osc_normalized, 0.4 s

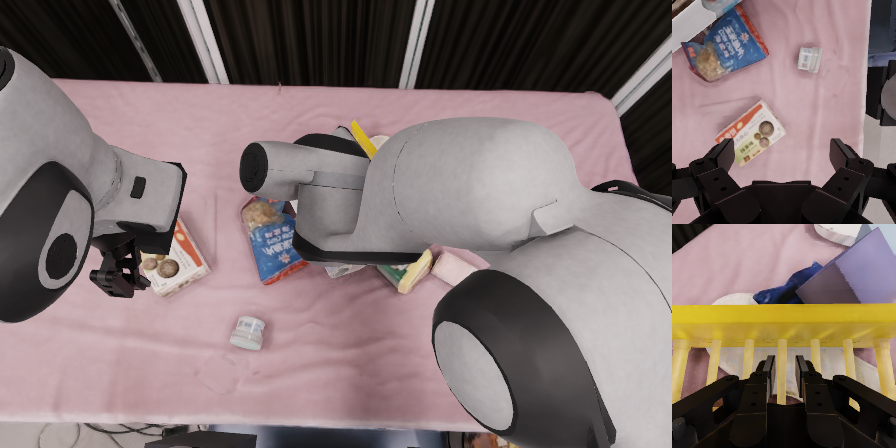R 570 -36 48, 36 -53 -77, -81 -58 2, 20. L 327 253 296, -1 1 -100, -100 1 1, 85. Camera 164 4 845, 36 2 -93, 7 -100 1

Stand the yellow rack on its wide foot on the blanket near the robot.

[0.009, -0.011, -0.008, 0.000, 0.000, 0.000, 0.54, 0.000, 0.000, 0.000, 0.000, 0.000, 0.000, -1.00]
